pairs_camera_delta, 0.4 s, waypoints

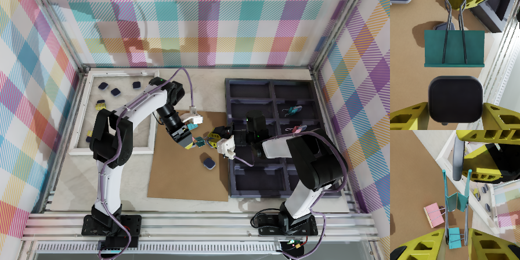R 60 31 967, -94 2 34, -17 -89 -42, 17. L -32 50 937, 44 78 45, 37 30 -88, 45. Camera 960, -1 -51 -86

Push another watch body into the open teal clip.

R: position x=+0 y=+0 z=+0 rotation rx=+0.0 ry=-0.1 rz=-0.1 grip=-17 | L: position x=+24 y=-5 z=+8 rotation rx=+2.8 ry=-0.6 rz=-2.3 grip=-12
